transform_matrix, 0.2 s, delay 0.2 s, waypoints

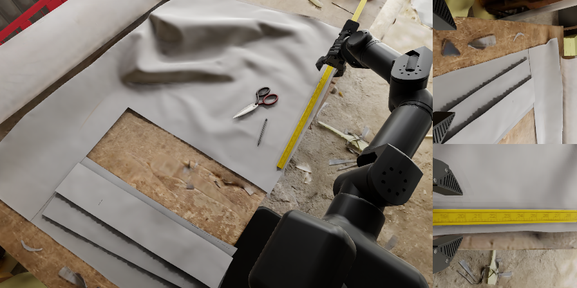R 195 -841 38, 3 -34 -94, -100 -6 -1, 61. L 370 335 127, 78 -23 -59, -26 -97 3, 108. Camera 190 51 1034, 21 -31 -93, -84 -55 0
right matrix: 0.058 -0.998 0.027 0.195 -0.939 -0.064 -0.339 -0.841 0.340 -0.005 -0.940 0.038; gripper: 0.061
left matrix: 0.575 -0.258 0.777 0.370 -0.128 -0.966 -0.226 0.335 0.808 0.030 -0.588 0.127; gripper: 0.108

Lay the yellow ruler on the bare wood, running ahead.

right matrix: 0.054 -0.998 0.015 0.192 -0.939 -0.056 -0.338 -0.842 0.338 0.004 -0.941 0.029; gripper: 0.009
